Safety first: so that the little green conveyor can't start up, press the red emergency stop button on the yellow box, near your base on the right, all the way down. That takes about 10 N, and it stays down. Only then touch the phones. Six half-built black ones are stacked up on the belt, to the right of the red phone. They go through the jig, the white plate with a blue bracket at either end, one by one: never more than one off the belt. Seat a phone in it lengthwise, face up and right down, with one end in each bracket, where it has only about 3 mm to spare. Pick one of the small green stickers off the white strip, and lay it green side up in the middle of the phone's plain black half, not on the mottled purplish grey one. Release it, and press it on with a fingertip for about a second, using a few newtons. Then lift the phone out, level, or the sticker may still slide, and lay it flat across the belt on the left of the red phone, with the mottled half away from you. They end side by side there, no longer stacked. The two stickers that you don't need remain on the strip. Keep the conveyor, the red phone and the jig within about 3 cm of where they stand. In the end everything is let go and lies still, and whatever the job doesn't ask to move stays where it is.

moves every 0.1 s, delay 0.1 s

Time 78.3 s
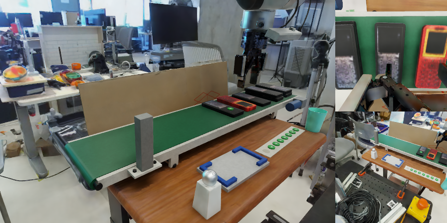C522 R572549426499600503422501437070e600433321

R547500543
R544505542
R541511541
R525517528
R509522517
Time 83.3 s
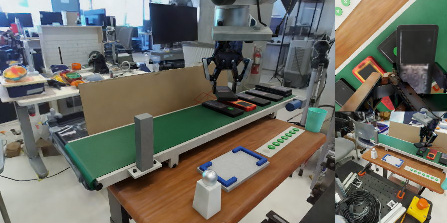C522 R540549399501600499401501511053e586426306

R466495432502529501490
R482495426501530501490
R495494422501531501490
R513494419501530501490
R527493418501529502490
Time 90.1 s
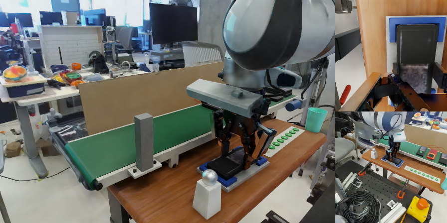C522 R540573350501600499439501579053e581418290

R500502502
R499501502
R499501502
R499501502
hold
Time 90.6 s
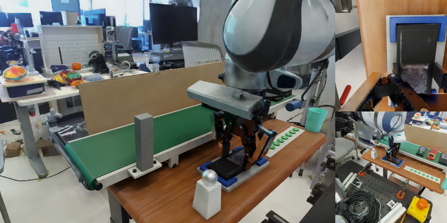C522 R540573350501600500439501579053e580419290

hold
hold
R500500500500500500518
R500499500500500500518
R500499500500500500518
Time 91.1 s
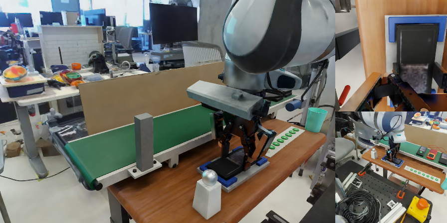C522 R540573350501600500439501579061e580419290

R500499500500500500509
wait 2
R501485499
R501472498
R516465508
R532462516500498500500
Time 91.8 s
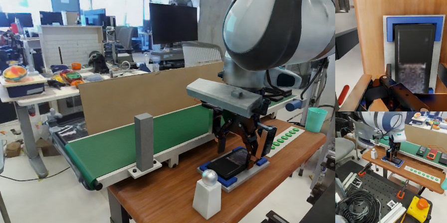C522 R539570352500600501439499579070e582417290

R551470524499497499464
R563479527498496499464
R569487529498496498467
R569492529498496498477
R560505524498496498488
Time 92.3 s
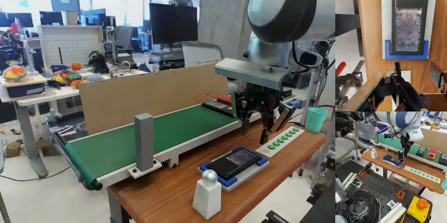C522 R559564366499600502437498578038e590414293

R551516520498496498500
R532523509498496499500
R514527502498498499500
R501525499
R495521500
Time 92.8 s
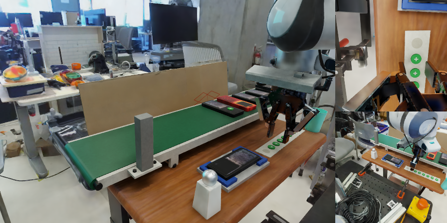C522 R573571371501600500435500576035e593417299

R495515501
R497510503
R499505503
R499502503
R499500503
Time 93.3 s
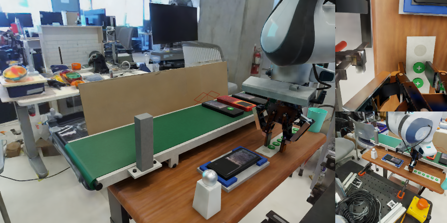C522 R572575370501600500434501576035e590420302

R499500502
hold
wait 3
R500494500
R500488499
R498489501
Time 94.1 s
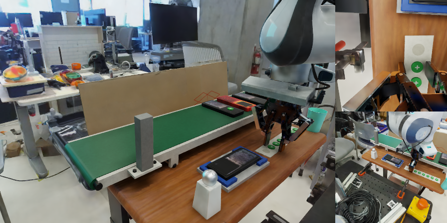C522 R571575371501600500434500575035e590420302

R497489502
R498490501
R500495499
R501499496
R502501495
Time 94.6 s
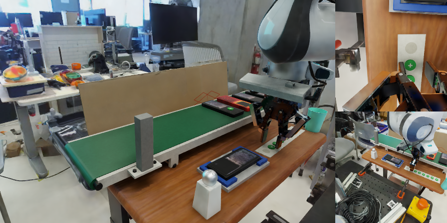C522 R570574373500600502434499575035e590420302

R502503495
R502505495
R501504496
R500502497
hold
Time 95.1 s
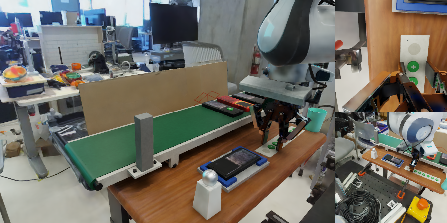C522 R571575372501600501434500575035e590420303

hold
hold
R500500498499500500471
R500501498499500500471
R500501498499500500474
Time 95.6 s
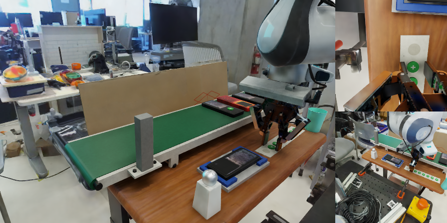C522 R570575372501600501434500575022e590420303

R500501498499500500484
R501501498499500500489
R501501498499500500489
R501501498499500500490
R501501498
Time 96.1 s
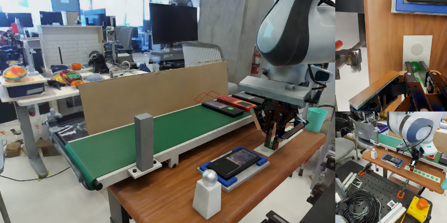C522 R570575372501600501434500575017e590420303

R501491498
R501481498
R492466492
R484452487501501500490
R469456476
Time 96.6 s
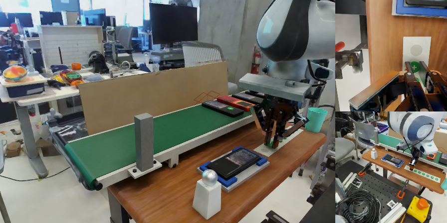C522 R568571372500600499434501575017e590418300

R457467464502504499490
R452481454501504499490
R453490451501504498490
R454494453501504498490
R455494455502505498490
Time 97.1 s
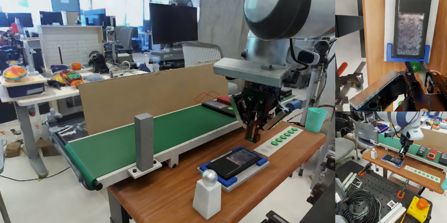C522 R548564358500600499435501576017e588414290

R455496458502505499490
R456499460502505499490
R471505473502504499490
R486510487502503499490
R497512500502502499490
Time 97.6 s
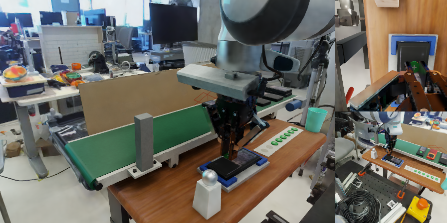C522 R533565343500600498437502578017e583415285

R501513507503503499490
R499511508503503500490
R497509507503502501490
R495505505503502501490
R495502505503502501490
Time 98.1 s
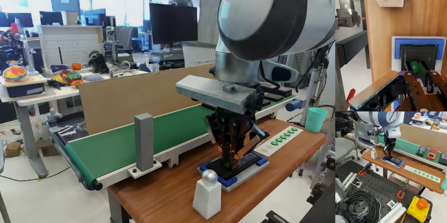C522 R535570344502600498438503578017e581416286

R495500505503502502490
R495499505503502502490
R495499505503502502490
R497500503
R499500501
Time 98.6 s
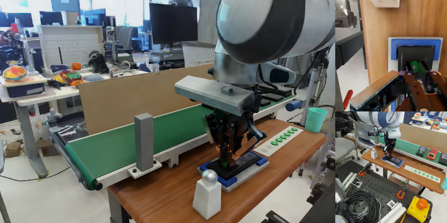C522 R533570345501600500438501579017e581417286

hold
hold
hold
hold
hold
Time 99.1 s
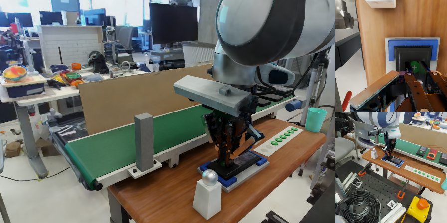C522 R533570345500600500439500579017e580417286

hold
hold
hold
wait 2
R500499500500500500514
R500500500500500500513
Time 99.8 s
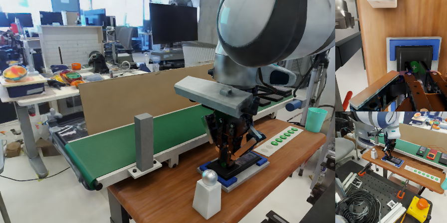C522 R534570345500600500439500579017e580417286

R500500500500500500513
hold
R500494499
R501488499
R500487499
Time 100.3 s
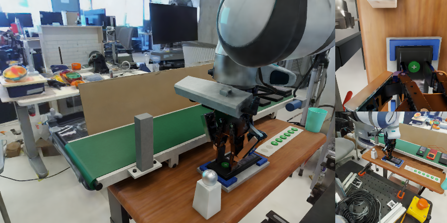C522 R533570345500600500439500580030e581417286

R500488500
R502491499500499499471
R504494498499499498471
R504499498499499498474
R504502498499499498484
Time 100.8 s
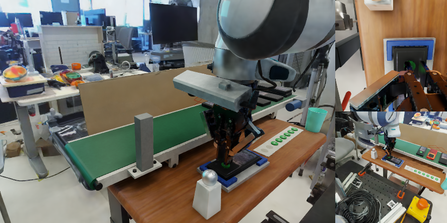C522 R532568345499600501439499580007e581416286

R504502499499499498494
R503504499
R503506500
R503508499
R502509498
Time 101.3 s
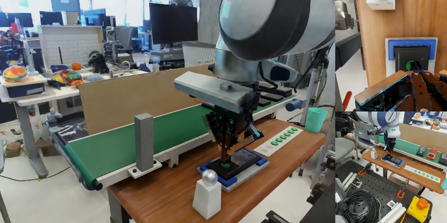C522 R533568345499600501439499580000e581416286

R501508498
R500506499
R500504501
R500503502
R500503502
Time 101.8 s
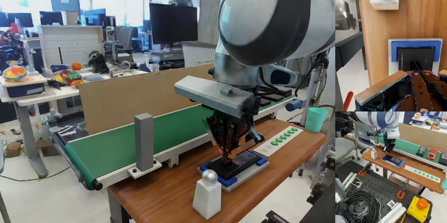C522 R533570344500600500439500579000e581416286

R500503502
R500503502
R500503502
R500503502
R500503502
R500503502
R500502502
R500502502
R500502500
R501502499
R501502499
R501502499
R501502499
R501502499
R501486499
R502470498
R502463498
R502457496
R502463495
R504471496
R513481501499502499540
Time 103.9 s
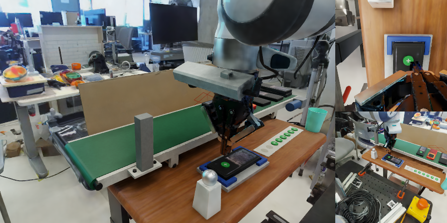C522 R532562346500600501438499578000e584414284

R522489507499502499540
R524496508499502499540
R523501507498501499540
R517506503498500500540
R510510499499499500540
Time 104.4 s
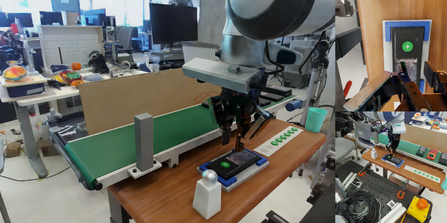C522 R539563351501600501440500580041e585414286

R504513496499499501536
R499514495499499501526
R498513495499499502517
R497512497500499502508
R497509499
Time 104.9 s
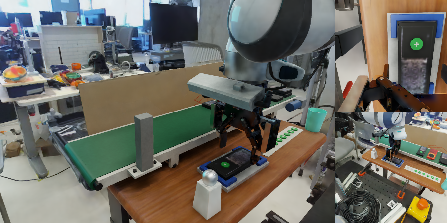C522 R541571350502600501439501579077e582417288

R496507500
R496503500
R495500501
R495497501
R495494501
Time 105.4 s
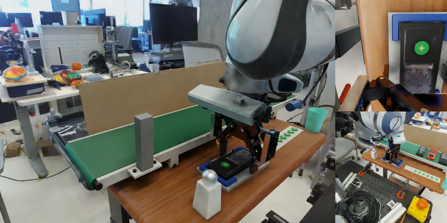C522 R541575350503600501439501579077e579419290

R495493500
R495492500
R496492499
R498493499
R499494498
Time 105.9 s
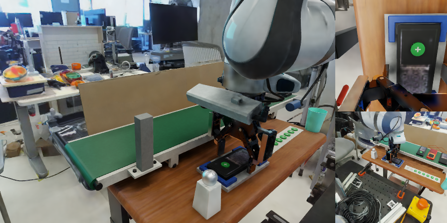C522 R540574351501600501439500579077e579419290

R500495497
R502497497
R503498496
R504500496
R504500496
